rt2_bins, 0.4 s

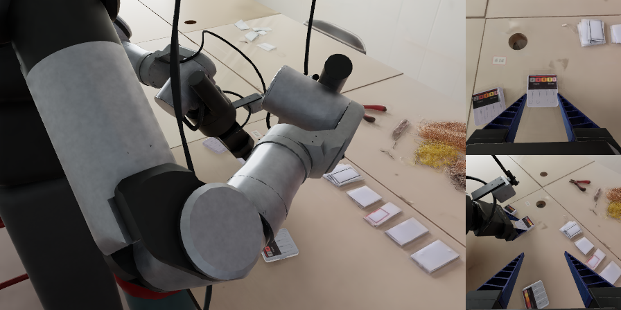R 386 -159 133, 40 57 -72, 83 -56 1, 87. L 381 1 25, 57 1 -82, 1 -100 0, 66. Camera -47 -659 623, 40 69 -60, 87 -50 0

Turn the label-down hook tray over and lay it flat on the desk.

0 90 92 91 75 158 163 40 128 128 121 127 127 127 52
